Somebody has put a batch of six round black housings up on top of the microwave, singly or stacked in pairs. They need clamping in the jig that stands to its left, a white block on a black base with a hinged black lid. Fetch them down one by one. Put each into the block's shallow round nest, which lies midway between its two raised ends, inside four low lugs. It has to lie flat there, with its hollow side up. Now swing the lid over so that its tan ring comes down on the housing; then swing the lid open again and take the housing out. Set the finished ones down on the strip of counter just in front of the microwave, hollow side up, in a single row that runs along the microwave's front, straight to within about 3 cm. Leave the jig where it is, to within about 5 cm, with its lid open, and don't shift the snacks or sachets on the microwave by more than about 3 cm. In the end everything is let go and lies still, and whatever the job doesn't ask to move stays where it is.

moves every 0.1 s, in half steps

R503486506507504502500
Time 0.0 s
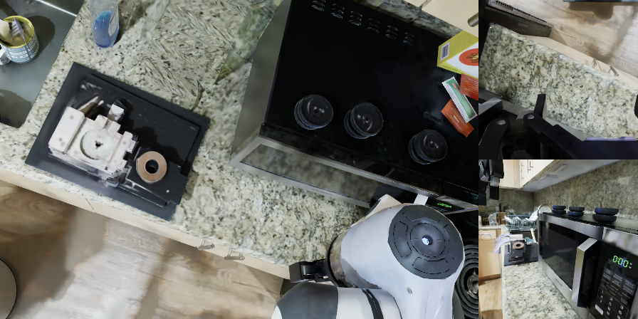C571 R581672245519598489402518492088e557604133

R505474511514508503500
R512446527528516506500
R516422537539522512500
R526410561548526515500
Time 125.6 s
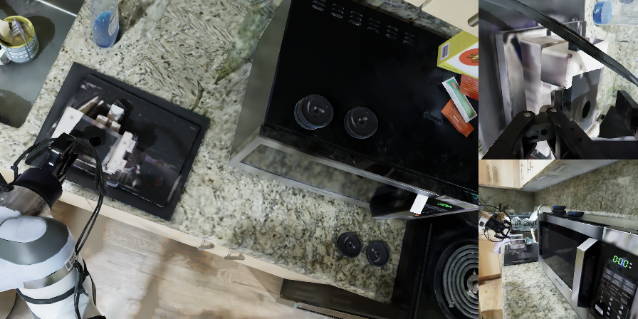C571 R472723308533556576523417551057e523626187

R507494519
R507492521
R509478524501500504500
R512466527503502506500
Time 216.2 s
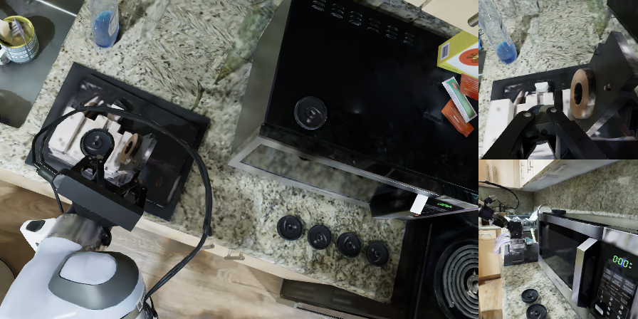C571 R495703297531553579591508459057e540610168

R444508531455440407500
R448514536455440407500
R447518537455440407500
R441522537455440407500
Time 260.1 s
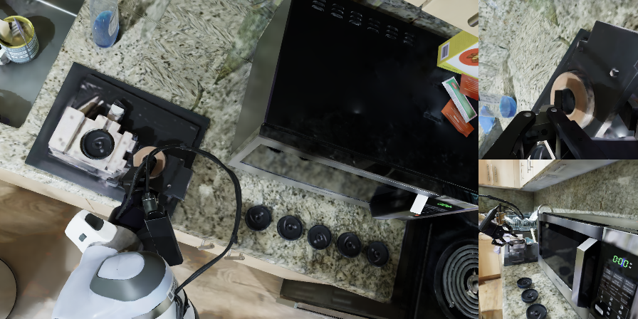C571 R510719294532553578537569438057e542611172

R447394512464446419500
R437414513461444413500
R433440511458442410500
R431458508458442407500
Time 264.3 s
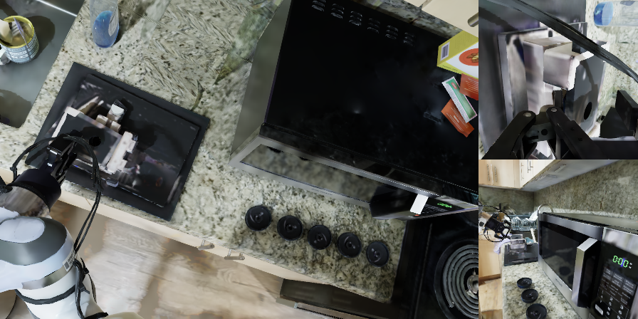C571 R471723308533556576522417552057e526627190

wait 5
R503500503
R504498507
R505496511
R508496514
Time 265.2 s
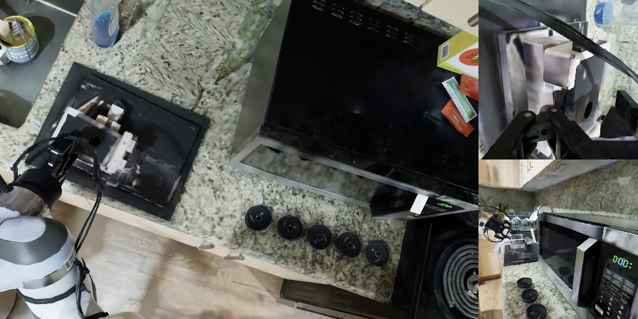C571 R472723308533556576522417552057e527627190

R508492520
R505490523
R502478523501500504500
R504466524503502506500
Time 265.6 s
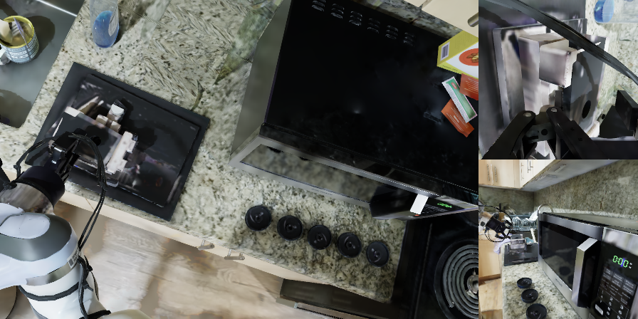C571 R473723309534557575523418552057e527627190

R514448520512518527500
R525430515523534547500
R540412504534548567500
R551404493541556577500
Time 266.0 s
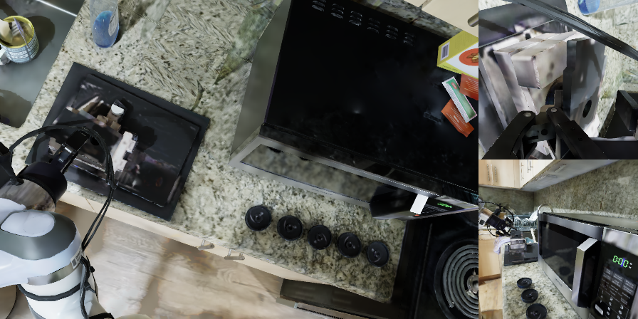C571 R475717309534558574549422539057e529624188

R564412477543562586500
R571424468545566590500
R574442459545568593500
R575456456546568594500
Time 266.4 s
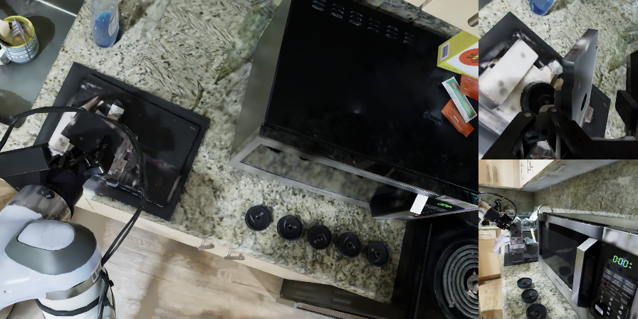C571 R483708305534557575585447501057e534617180

R570470455546568594500
R565478455547568596500
R569486462547568596500
R574492471549566594500
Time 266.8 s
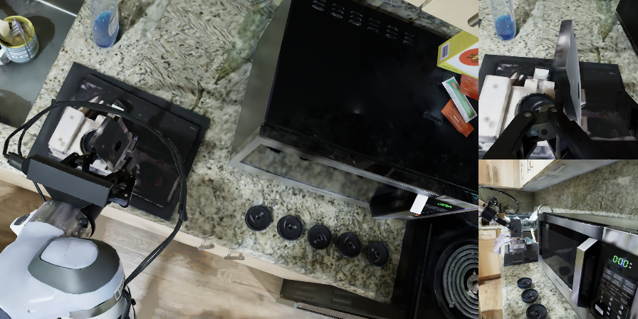C571 R492707299535557575592495461057e538612174

R583504476549564594500
R590514481549564594500
R587532481550562593500
R583546479549560592500
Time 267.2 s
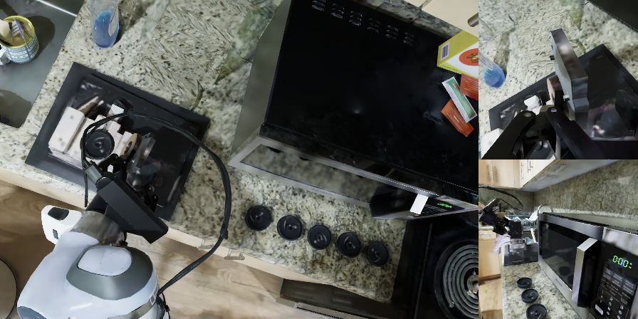C571 R506711296536555576565544438057e542610170

R564558480545552582500
R549564481539546573500
R527562488534536562500
R511558497530530554500
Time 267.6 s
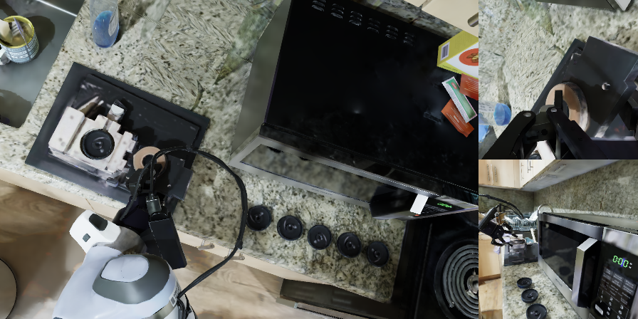C571 R514722292536553576528572436057e543610171

R498554504529528550500
R494550508527528549500
R490538504525524543500
R487526498523520536500
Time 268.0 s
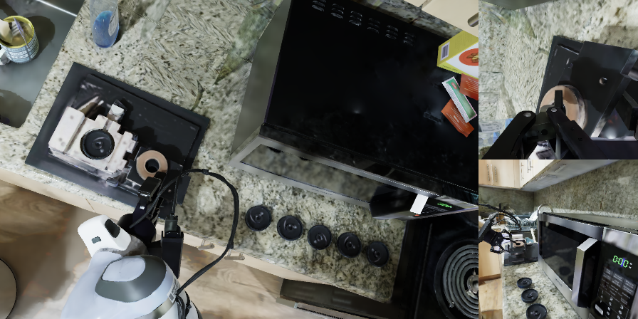C571 R515731290535554576501581442057e542612175

R483512488518512524500
R478502480512506513500
R471482467510504510500
R464466457507504510500
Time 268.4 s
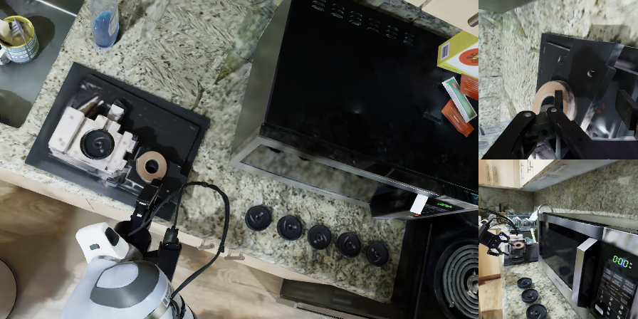C571 R511734286534555576493582444057e541612175

R454434458495512524500
R446408463485520539500
R434400494476522550500
R426404527473522559500
